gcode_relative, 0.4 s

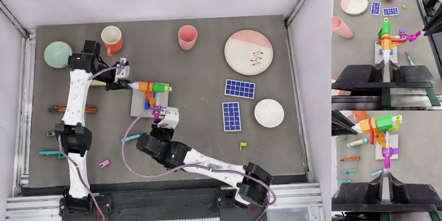R 261 12 170, 79 8 -61, -12 -96 -27, 14. L 428 108 183, -13 -84 -52, -99 14 3, 13. Camera -14 -11 1441, 26 -1 -97, -5 -100 0

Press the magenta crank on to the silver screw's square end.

T1 G91 G1 X-1.4 Y-4.6 Z-8.5 A0.0 B0.0 C0.0 S0.0
T2 G91 G1 X0.0 Y0.0 Z0.0 A0.0 B0.0 C0.0 S0.0
